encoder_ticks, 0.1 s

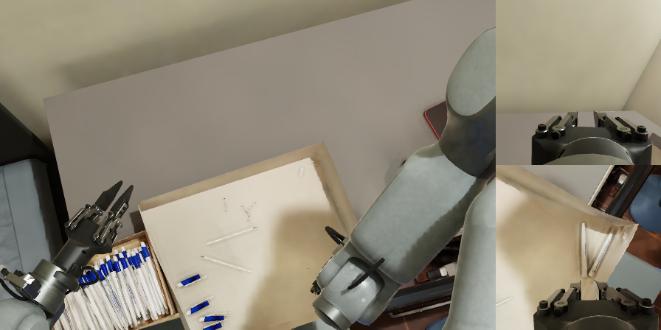R joints 41 59 -131 136 -134 43 -5, 160 -185 90, 0 -1 -100, -87 -49 0, 22. L joints 5 -25 81 -101 -83 -33 10, 451 104 205, 65 -74 -16, -65 -65 39, 26. Camera 152 -24 1248, 25 -8 -96, -32 -95 0
2510,2721,555,3594,522,2538,1993,22,2101,1761,2966,903,1107,1673,2161,26

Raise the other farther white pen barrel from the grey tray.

2510,2721,555,3594,522,2538,1993,22,2126,1742,2944,924,1053,1628,2171,26
